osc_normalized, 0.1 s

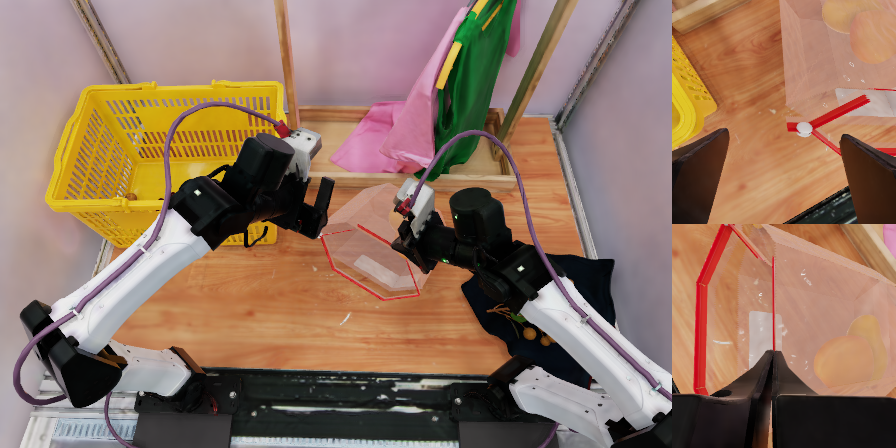R 224 -87 237, 48 73 -49, 85 -52 5, 1. L 272 79 274, 61 -41 -68, -49 -87 9, 89. Camera -167 0 971, 51 3 -86, 3 -100 -1

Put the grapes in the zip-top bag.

[0.032, -0.003, 0.035, 0.000, 0.000, 0.000, 1.00, 0.067, 0.065, 0.041, 0.036, 0.012, -0.001, -1.00]
